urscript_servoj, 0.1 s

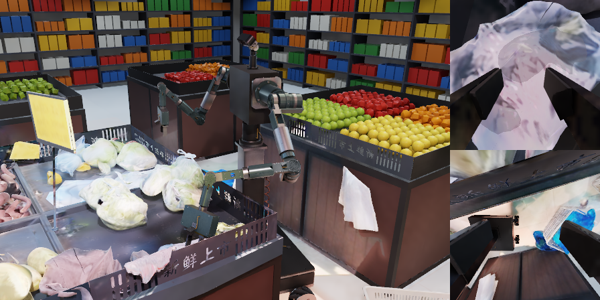R joints -70 72 100 -113 16 134 -5, 477 -426 190, 2 -3 -100, 1 -100 3, 80. L joints -94 -44 109 -94 -28 68 -52, 559 678 47, 32 20 -93, 53 -85 0, 48. Torso joints 168. Base. Camera 856 1996 950, -29 -89 -34, -95 31 0
servoj([-1.2179, 1.2628, 1.7444, -1.9668, 0.2812, 2.3339, -0.0809]) # right
rq_move(0) # right
servoj([-1.6337, -0.7601, 1.8958, -1.6322, -0.4870, 1.1865, -0.9064]) # left
rq_move(102) # left
set_torso([0.168])
set_base([0.000, 0.000, 0.0000])

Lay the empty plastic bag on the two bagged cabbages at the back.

servoj([-1.6279, -0.7645, 1.8963, -1.6210, -0.4829, 1.1688, -0.9027]) # left
rq_move(111) # left
set_base([0.000, 0.000, 0.0002])
